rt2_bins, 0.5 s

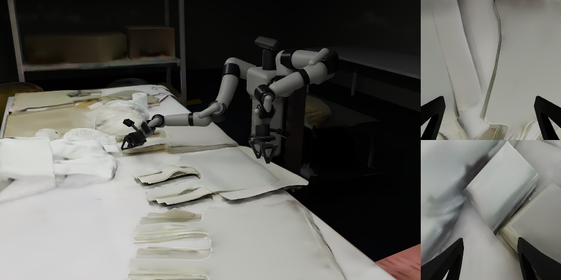R 627 -256 56, 62 -45 -65, -69 -70 -17, 54. L 203 392 186, 2 17 -99, 7 98 17, 89. Camera 937 1751 820, -33 -88 -34, -94 35 0

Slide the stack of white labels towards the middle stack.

0 134 128 125 144 138 130 182 128 128 128 128 128 128 0
